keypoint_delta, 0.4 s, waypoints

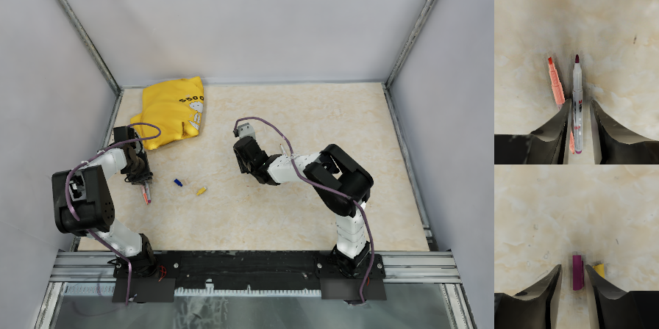R -50 907 543, -29 63 72, 93 1 37, 25. L -406 925 483, -10 94 32, 96 0 29, 18. Camera 941, -4 86 50, 100 5 0

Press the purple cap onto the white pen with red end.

R505512496499506493507505497 L499502500504500503496500501
